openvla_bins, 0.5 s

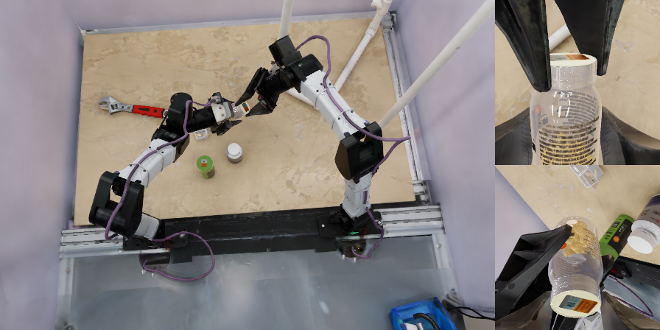R -8 -167 1090, -69 24 68, 65 62 45, 39. L -35 -156 1125, 90 -29 33, 32 95 -4, 51. Camera 1215, -1 -27 -96

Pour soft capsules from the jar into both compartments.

127 127 127 232 93 25 0 128 128 128 128 128 128 28
